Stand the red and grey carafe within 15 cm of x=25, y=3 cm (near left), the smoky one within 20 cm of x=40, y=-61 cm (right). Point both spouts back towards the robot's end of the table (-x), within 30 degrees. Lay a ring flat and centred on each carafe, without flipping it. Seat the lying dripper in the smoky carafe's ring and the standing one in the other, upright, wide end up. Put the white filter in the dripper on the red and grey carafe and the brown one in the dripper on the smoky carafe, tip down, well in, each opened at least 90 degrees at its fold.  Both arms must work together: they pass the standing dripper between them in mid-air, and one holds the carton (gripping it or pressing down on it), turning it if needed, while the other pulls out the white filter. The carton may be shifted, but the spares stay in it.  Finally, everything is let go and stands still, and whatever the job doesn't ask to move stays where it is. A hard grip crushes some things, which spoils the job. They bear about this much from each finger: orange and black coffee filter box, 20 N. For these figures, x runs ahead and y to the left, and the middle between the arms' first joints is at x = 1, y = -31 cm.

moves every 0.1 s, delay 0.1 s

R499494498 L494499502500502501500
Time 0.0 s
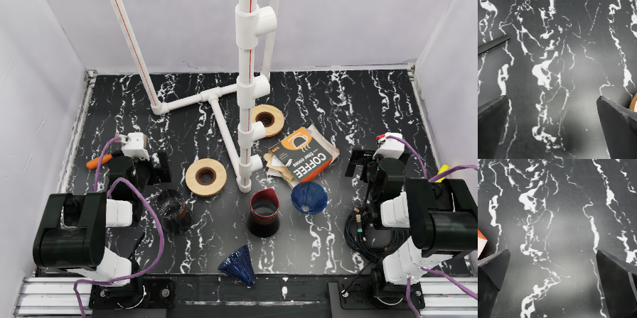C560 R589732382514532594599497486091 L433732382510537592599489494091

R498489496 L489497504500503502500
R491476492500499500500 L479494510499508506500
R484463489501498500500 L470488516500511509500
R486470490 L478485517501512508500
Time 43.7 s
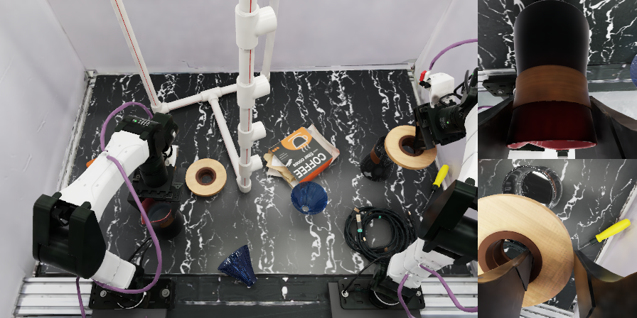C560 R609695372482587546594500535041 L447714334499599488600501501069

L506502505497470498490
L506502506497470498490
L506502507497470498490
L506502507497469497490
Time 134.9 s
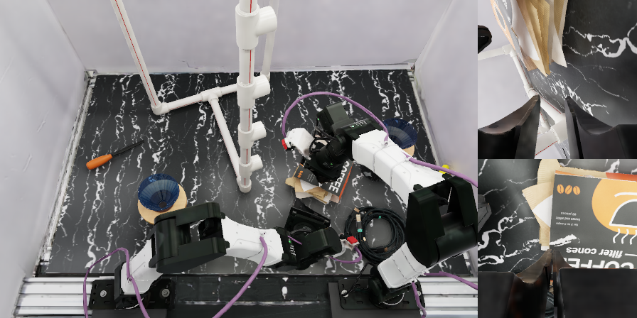C560 R548723360466593514537500593000 L537732346531550581481587454026

L501506507
L500506506
L500506506
L500506506
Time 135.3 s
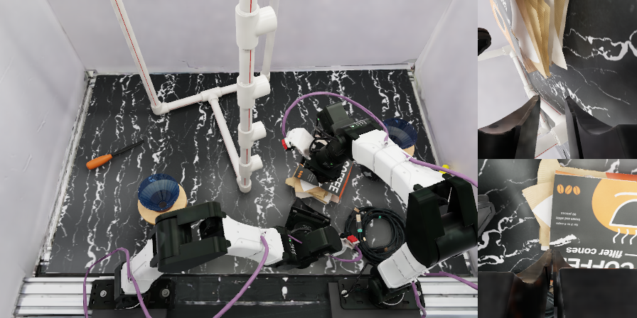C560 R548723360466593514537500593000 L537732347531550581481587454026

L499506505
L499504503
L500502501
hold
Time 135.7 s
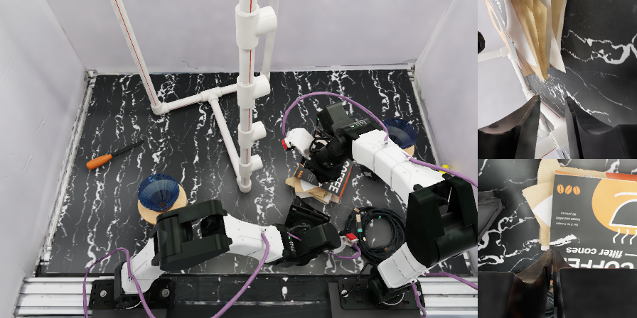C560 R548723360466593514537500593000 L537734348531551580480586453026

hold
hold
hold
L500501502503500499500
L500501504507500498500
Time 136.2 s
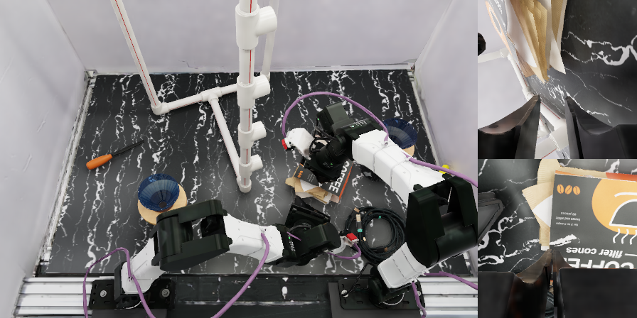C560 R548723360466593514537500593000 L537733348532551580480586453026

L500502508514499495500
L497503511520499494500
L495504514523498494500
L497499514522497493500
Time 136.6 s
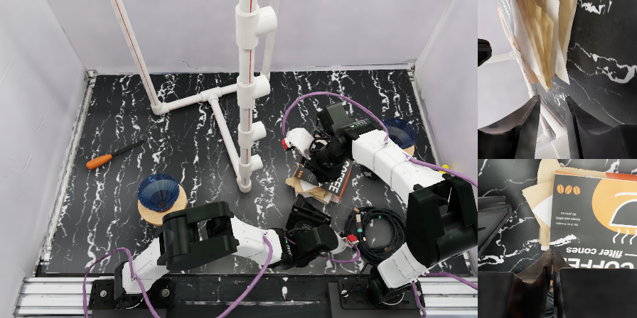C560 R548723360466593514537500593000 L539736350536539585483592465026

L498490512518497493500
L498485511513497493500
L496485511508497495500
L495491511505497497500
